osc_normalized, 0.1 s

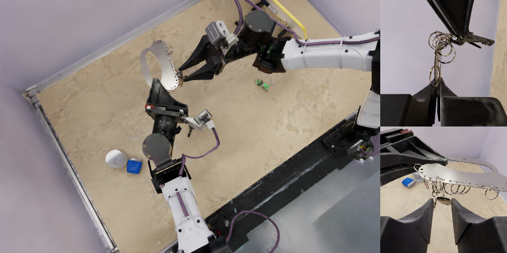R 409 100 236, 19 98 2, 98 -19 9, 27. L 416 177 250, 75 -67 3, 0 -6 -100, 2. Camera 159 252 809, 20 -14 -97, -55 -83 0

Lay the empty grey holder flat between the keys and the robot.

[0.003, 0.000, -0.004, -0.004, 0.002, -0.002, 0.37, 0.000, 0.000, 0.000, 0.000, 0.000, 0.000, 1.00]
